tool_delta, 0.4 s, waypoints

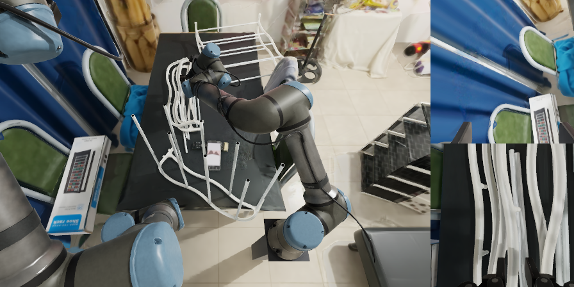R -163 864 874, -47 87 14, 88 47 8, 24. L -405 230 465, -53 65 54, 78 62 1, 88. Camera 972, 0 86 52, 100 0 0

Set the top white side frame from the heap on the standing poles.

R499502556500500499501 L500500500500500500500
